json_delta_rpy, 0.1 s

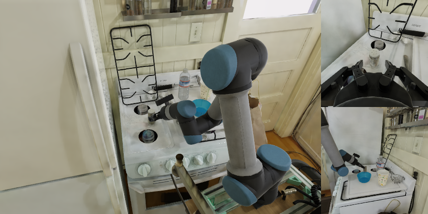R 519 249 86, 74 20 -64, 26 -97 -1, 72. Camera -275 581 831, 71 -32 -62, -41 -91 0

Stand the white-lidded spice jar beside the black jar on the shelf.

{"arm": {"position": {"x": 5.5, "y": 1.3, "z": -5.5}}}
